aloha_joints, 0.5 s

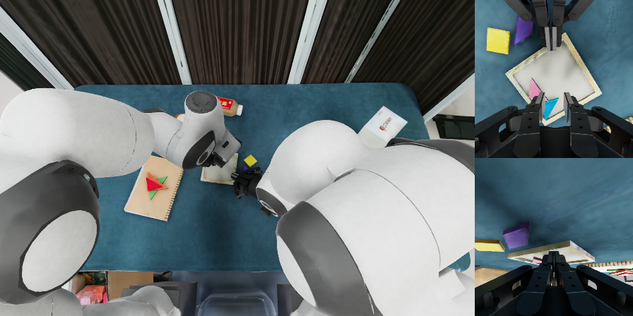R joints 36 21 -10 -149 148 134 -34, 414 8 28, 50 63 -59, -78 62 0, 1. L joints 6 15 -25 -140 14 154 54, 462 75 72, 2 -1 -100, -77 63 -3, 25. Camera 111 -9 867, 41 2 -91, 2 -100 -1
[0.107, 0.264, -0.433, -2.439, 0.244, 2.695, 0.936, 0.29, 0.637, 0.362, -0.181, -2.597, 2.590, 2.341, -0.594, 0.02]

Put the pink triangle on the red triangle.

[0.032, 0.370, -0.388, -2.334, 0.309, 2.660, 0.834, 0.30, 0.642, 0.438, -0.177, -2.576, 2.612, 2.329, -0.619, 0.00]
